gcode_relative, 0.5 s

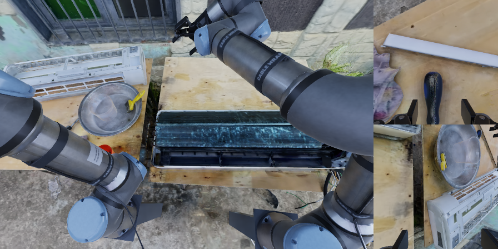R 641 109 262, -6 70 -71, -6 71 70, 87. L 299 717 71, -6 5 -100, 37 93 2, 56. Camera 77 3 761, 41 9 -91, 11 -99 -5

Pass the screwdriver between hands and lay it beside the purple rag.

T1 G91 G1 X0.0 Y0.0 Z0.0 A0.0 B0.0 C0.0 S87.6
T2 G91 G1 X0.3 Y0.3 Z-1.7 A0.0 B0.0 C0.0 S55.9
